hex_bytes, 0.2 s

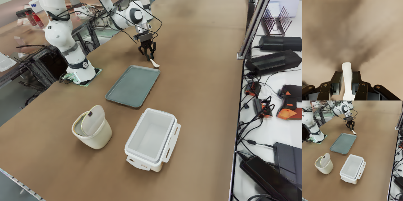R -77 623 949, 16 93 -34, 90 0 43, 17. Camera 645, -9 76 65, 99 11 0

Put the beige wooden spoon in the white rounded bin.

77D8026C87F9801803FEC
